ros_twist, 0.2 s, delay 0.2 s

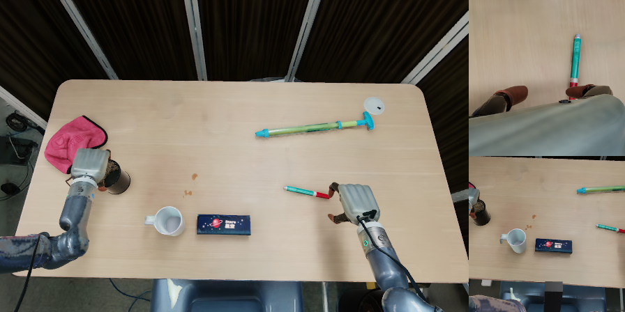R 382 -276 126, 4 45 -89, 100 -7 1, 46, tips -6 92 122, -15 131 143, -20 84 86, -32 86 70, -46 89 58. L 452 381 95, 0 0 -100, 100 8 0, 83, tips 3 77 134, 16 145 142, 21 81 89, 33 83 70, 50 84 62. Camera 217 -14 892, 36 2 -93, 5 -100 0

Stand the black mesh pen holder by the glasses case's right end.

right_twist: {linear: {x: 0.000, y: 0.000, z: 0.000}, angular: {x: 0.00, y: 0.00, z: 0.00}}
right_gripper: {position: 0.045}
right_thumb: {thumb_x: 0.000, thumb_y: 0.000, thumb_z: 0.000}
right_index: {index_x: 0.000, index_y: 0.000, index_z: 0.000}
right_middle: {middle_x: 0.000, middle_y: 0.000, middle_z: 0.000}
right_ring: {ring_x: 0.000, ring_y: 0.000, ring_z: 0.000}
right_little: {little_x: 0.000, little_y: 0.000, little_z: 0.000}
left_twist: {linear: {x: -0.002, y: 0.000, z: 0.034}, angular: {x: 0.00, y: 0.00, z: 0.00}}
left_gripper: {position: 0.064}
left_thumb: {thumb_x: 0.000, thumb_y: 0.000, thumb_z: 0.000}
left_index: {index_x: 0.000, index_y: 0.000, index_z: 0.000}
left_middle: {middle_x: 0.000, middle_y: 0.000, middle_z: 0.000}
left_ring: {ring_x: 0.000, ring_y: 0.000, ring_z: 0.000}
left_little: {little_x: 0.000, little_y: 0.000, little_z: 0.000}
